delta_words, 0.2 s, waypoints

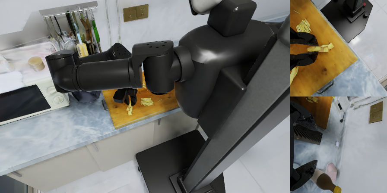R 426 650 949, -48 58 66, 80 -1 59, 92. L -85 804 601, 0 100 0, -96 0 29, 17. Camera 865, 0 77 63, 100 0 0

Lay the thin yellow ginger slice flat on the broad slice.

L right 1 down 7 near 10 tipaway 0 close 15
